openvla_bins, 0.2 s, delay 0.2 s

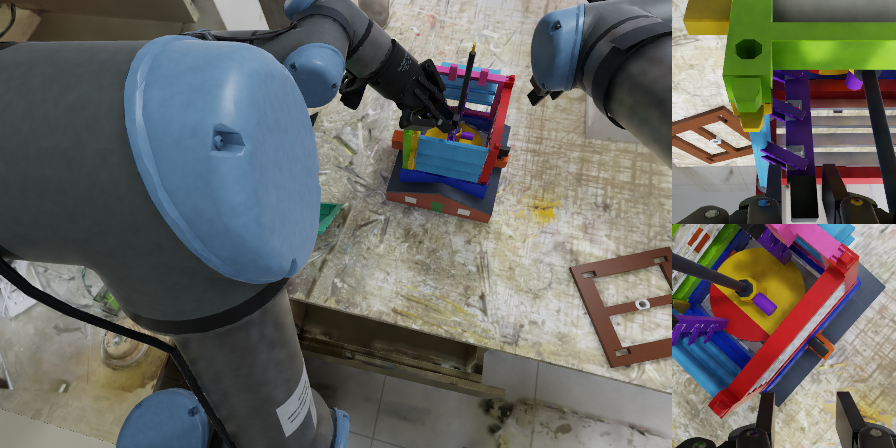R 327 -204 688, -16 29 94, 92 -32 25, 33. L 190 -178 754, 76 44 48, 30 -89 35, 23. Camera 885, -13 -40 -91

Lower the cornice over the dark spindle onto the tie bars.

132 133 129 129 126 122 95 126 127 127 128 128 128 67
